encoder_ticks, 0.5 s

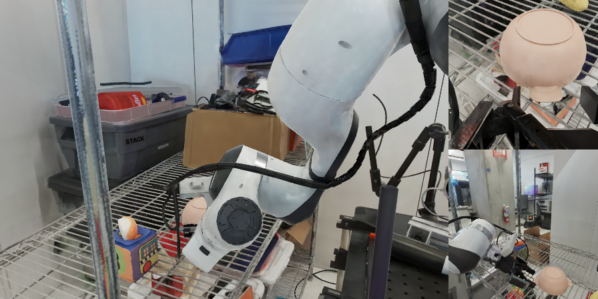R joints 47 65 -41 -106 -72 159 -28, 654 -27 22, 50 -67 -55, -80 -61 1, 67. Camera 305 617 469, 41 -85 -31, -90 -44 0
2587,2785,1581,842,1224,3855,1734,67

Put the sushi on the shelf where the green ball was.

2586,2779,1584,837,1231,3849,1727,66
